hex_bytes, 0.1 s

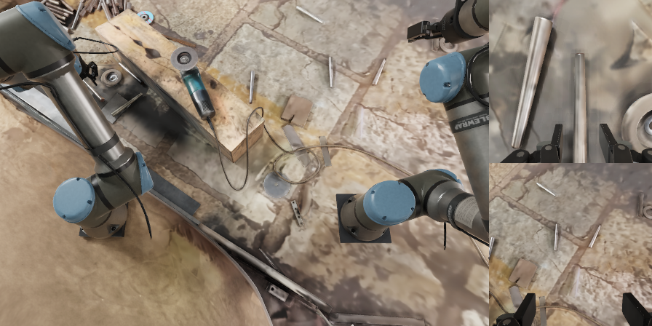R 463 662 585, 1 88 48, 100 0 -1, 88. L -632 1177 786, 0 100 -1, 71 0 70, 41. Camera 1213, 1 93 36, 100 -1 0

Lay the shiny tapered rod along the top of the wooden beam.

8008008008008008000008048007B780080080012A
